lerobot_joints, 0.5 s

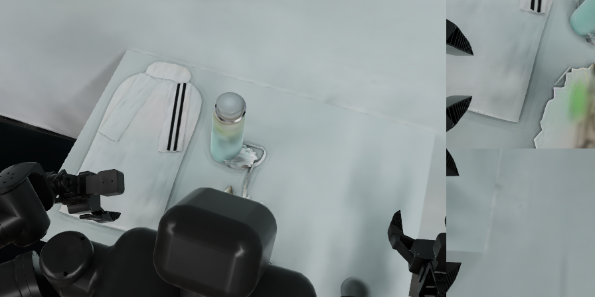R joints 24 -8 -48 -161 -26 61 37, 369 -347 957, 94 22 -25, 23 -97 2, 94. L joints 87 52 75 -162 21 43 -43, 244 312 834, 37 -27 -89, -89 -37 -26, 51. Camera -218 -100 2011, 49 16 -86, 30 -95 0
{"right_j1.pos": 23.7, "right_j2.pos": -7.9, "right_j3.pos": -48.2, "right_j4.pos": -160.6, "right_j5.pos": -25.6, "right_j6.pos": 61.2, "right_j7.pos": 37.0, "right_grip.pos": 100, "left_j1.pos": 86.7, "left_j2.pos": 52.3, "left_j3.pos": 75.0, "left_j4.pos": -161.9, "left_j5.pos": 21.3, "left_j6.pos": 42.7, "left_j7.pos": -42.6, "left_grip.pos": 54}

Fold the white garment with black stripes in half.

{"right_j1.pos": 23.7, "right_j2.pos": -7.9, "right_j3.pos": -48.2, "right_j4.pos": -160.6, "right_j5.pos": -25.6, "right_j6.pos": 61.2, "right_j7.pos": 37.0, "right_grip.pos": 100, "left_j1.pos": 94.6, "left_j2.pos": 53.5, "left_j3.pos": 76.8, "left_j4.pos": -159.9, "left_j5.pos": 15.6, "left_j6.pos": 36.8, "left_j7.pos": -43.6, "left_grip.pos": 53}
